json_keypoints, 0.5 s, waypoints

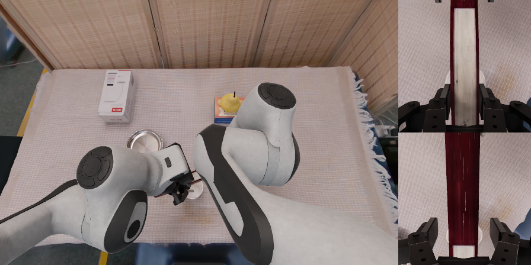R 441 -112 203, -11 20 -97, -88 -47 0, 55. L 383 0 206, 18 -33 -93, -88 -47 0, 27. Camera 238 -72 873, 41 6 -91, 9 -100 -2
{"right": {"points": [454.0, -135.6, 319.6, 474.3, -94.4, 202.6, 408.2, -129.6, 202.7]}, "left": {"points": [361.7, 39.9, 317.0, 361.8, -11.1, 205.8, 403.7, 11.0, 205.8]}}

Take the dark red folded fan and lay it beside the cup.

{"right": {"points": [454.4, -136.3, 320.5, 457.0, -104.4, 203.5, 426.1, -121.1, 203.5]}, "left": {"points": [361.9, 39.8, 317.0, 373.9, -4.8, 205.8, 391.7, 4.6, 205.8]}}
